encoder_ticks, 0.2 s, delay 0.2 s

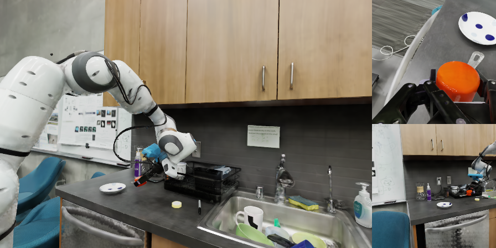R joints -18 21 3 -110 44 100 36, 543 31 235, -15 77 -62, 96 27 10, 51. Camera -162 -544 517, 91 42 0, 42 -91 2
1846,2289,2077,797,2549,3187,2454,51

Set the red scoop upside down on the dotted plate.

1948,2086,2099,659,2416,3392,2583,10
